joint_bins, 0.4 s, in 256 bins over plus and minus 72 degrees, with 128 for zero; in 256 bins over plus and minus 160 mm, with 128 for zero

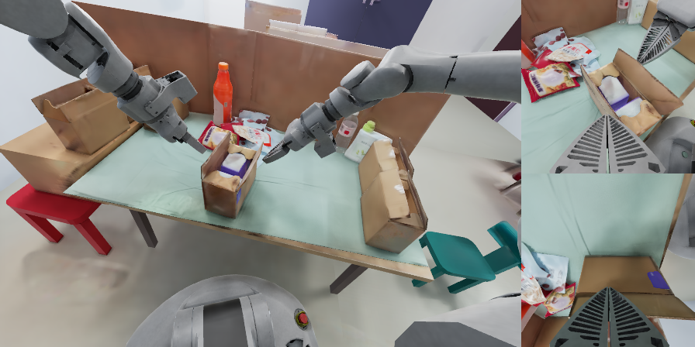R joints 69 -70 -131 -110 -110 35 -30, 539 -176 169, 26 49 -83, -87 49 1, 0. L joints -80 41 138 -108 -102 30 -13, 545 25 216, 26 -49 -83, -88 -47 0, 0. Base. Head -15 45. Camera 45 11 603, 68 -24 -69, -22 -97 12

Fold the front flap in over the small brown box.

127 135 131 131 134 128 131 0 132 127 129 132 134 124 123 0 128 128 128 128 128
